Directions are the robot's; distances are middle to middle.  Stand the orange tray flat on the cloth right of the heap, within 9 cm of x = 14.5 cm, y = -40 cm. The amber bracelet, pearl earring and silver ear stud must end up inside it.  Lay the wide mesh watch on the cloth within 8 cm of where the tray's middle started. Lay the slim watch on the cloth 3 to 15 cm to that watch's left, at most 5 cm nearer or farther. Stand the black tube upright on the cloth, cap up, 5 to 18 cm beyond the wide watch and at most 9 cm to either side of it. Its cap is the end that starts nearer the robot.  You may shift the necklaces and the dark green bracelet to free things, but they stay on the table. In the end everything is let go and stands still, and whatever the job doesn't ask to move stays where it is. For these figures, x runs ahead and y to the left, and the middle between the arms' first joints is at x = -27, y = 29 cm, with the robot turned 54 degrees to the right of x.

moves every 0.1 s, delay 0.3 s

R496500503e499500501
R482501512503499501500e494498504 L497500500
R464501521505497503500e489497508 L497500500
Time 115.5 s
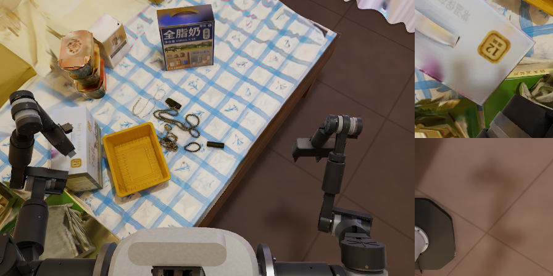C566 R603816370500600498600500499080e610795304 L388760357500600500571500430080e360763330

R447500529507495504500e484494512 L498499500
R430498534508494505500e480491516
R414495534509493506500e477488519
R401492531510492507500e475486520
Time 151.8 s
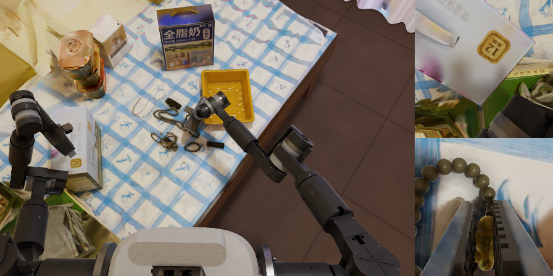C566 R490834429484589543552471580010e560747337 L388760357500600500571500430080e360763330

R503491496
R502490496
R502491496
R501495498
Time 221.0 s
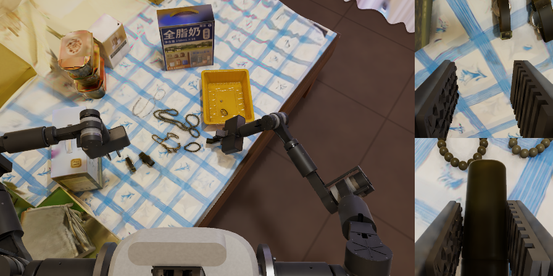C566 R512828395436576510515501599023e612779320 L420790362501600500591500540029e340722334

R498500500498502500500e498500500
R495500501497505500500e496500501
R491500501496506501500e495500501
R489500501494507501500e492500502
R487500501493509501500e491500502
R484499501493511502500e490501501
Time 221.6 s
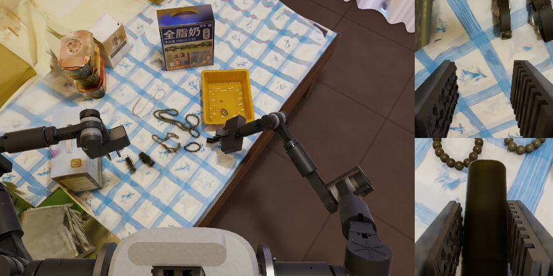C566 R512828395437577510521504598023e611779321 L420790362501600500591500540029e340722334

R482499501492512502500e489501501
R481500500491513502500e487500502
R479499500490514502500e486500502
R478498500489515503500e485499503
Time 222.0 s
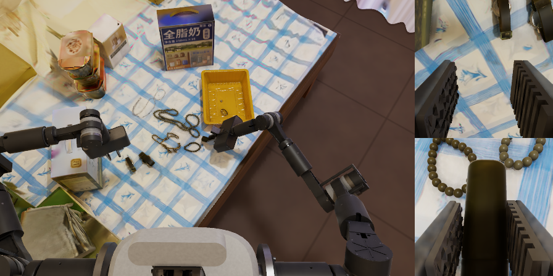C566 R506828396437576512536516592023e607779322 L420790362501600500591500540029e340722334

R476497501489515503500e484499503
R476498500489515503500e483499502
R474496499489516504500e484499502
R475496499489517504500e484499502
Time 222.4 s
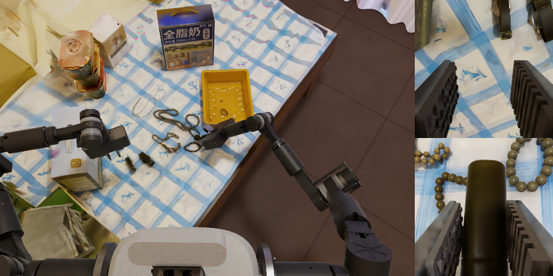C566 R498828397437576514555532577023e602779323 L420790362501600500591500540029e340722334

R474496499489516504500e483498502
R474496498489516504500e482498502
R475495498489516504500e482498502
R475495498489515504500e482497502
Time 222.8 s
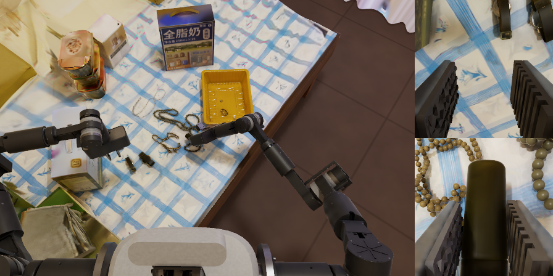C566 R488827397437575517571547553023e595778323 L420790362501600500591500540029e340722334

R475494498489514504500e483497502
R476494497490514505500e484497501
R478494497491513505500e486498500
R480495497491512504500e486497500
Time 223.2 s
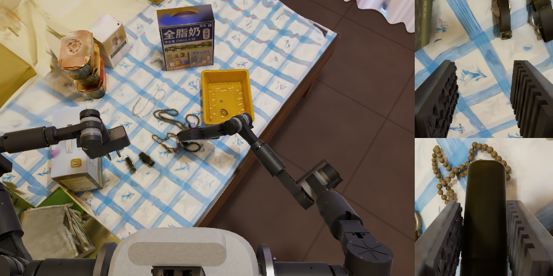C566 R478825396437575520577559524023e588777324 L420790362501600500591500540029e340722334

R481495498492511504500e486497500
R482494498493510504500e488497500
R485495497493509503500e490497500
R487496497495507502500e491498500
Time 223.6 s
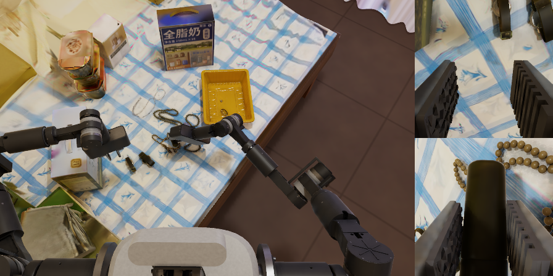C566 R469823395436574522575566499023e582776324 L420790362501600500591500540029e340722334

R489497498496505502500e493498500
R492498498497503502500e495499500
R496499499e498500500
Re499500500
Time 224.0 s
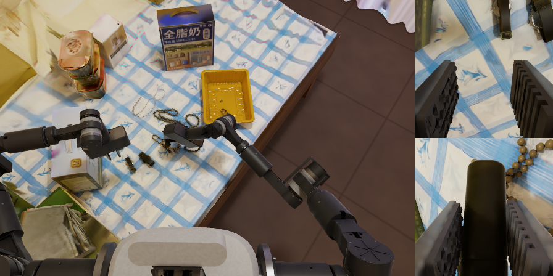C566 R463822395436573524571568483023e578776324 L420790362501600500591500540029e340722334

hold
hold
hold
hold
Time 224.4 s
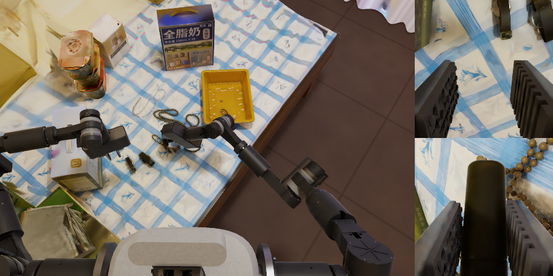C566 R462821394436573524570568480023e577775324 L420790362501600500591500540029e340722334

R500500500499502500500e500500500
R498500501498504501500e498500500
R495500502496505502500e496500499
R493501502493508503500e494499499
R491500503492511505500e493499499
R490500503490513505500e492499499
R489501502488515506500e489498499
